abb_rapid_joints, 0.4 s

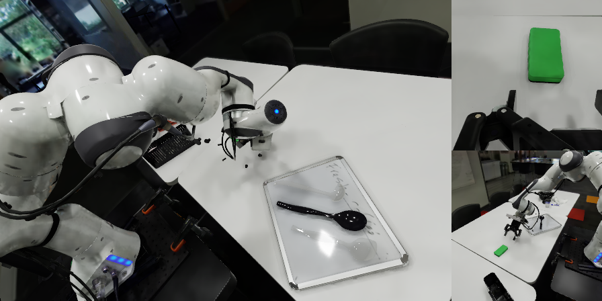R joints -45 63 36 -103 26 144 48, 612 33 65, 11 75 -65, 99 -11 5, 88. Camera 222 -619 684, 30 71 -64, 66 -64 -40
MoveAbsJ [-45.4,62.8,36.1,-103.5,25.8,144.0,48.0], vmax, fine, tool0;
g_MoveTo 88.2;

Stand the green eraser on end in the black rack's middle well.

MoveAbsJ [-46.3,63.8,38.4,-104.6,27.4,144.6,50.7], vmax, fine, tool0;
